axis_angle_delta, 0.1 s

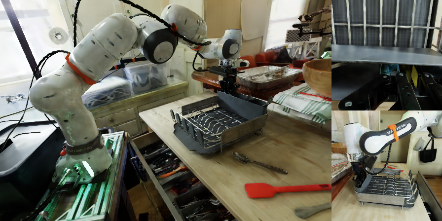R 698 300 129, -4 0 -100, -33 95 1, 14. Camera 293 -541 503, 4 90 -43, 99 -10 -12

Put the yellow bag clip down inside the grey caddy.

position: -0.1 0.0 0.0; rotation: 0.09 -0.99 0.10 0.4; gripper: 0.0
